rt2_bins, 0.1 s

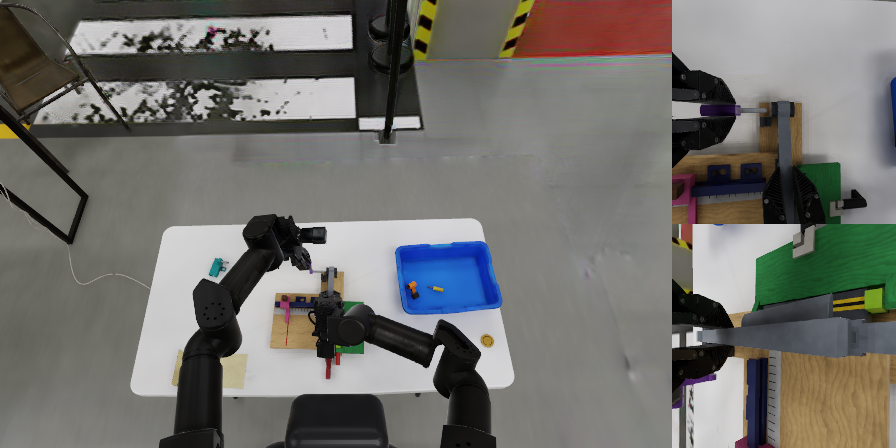R 498 21 86, 58 -1 -82, 2 100 0, 18. L 596 100 112, -1 -27 -96, -100 3 0, 14. Camera 55 -30 1339, 49 2 -87, 1 -100 -2

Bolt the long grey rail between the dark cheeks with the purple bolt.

0 128 128 126 128 128 128 255 128 128 128 128 128 128 255
